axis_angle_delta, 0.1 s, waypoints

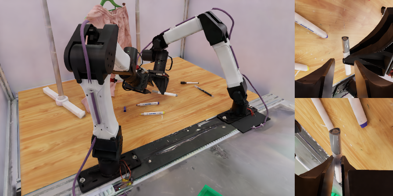R 244 -55 73, -38 46 -80, 47 -65 -59, 12. L 257 9 102, 43 -59 -68, 37 -58 73, 30. Camera -422 409 532, 74 -43 -52, -50 -86 0

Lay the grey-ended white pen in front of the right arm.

right position: 0.0 -5.7 -0.1; rotation: -0.76 -0.48 -0.45 11.5; gripper: 0.0
left position: 0.6 3.0 -0.7; rotation: 0.66 0.09 -0.74 18.3; gripper: 3.0
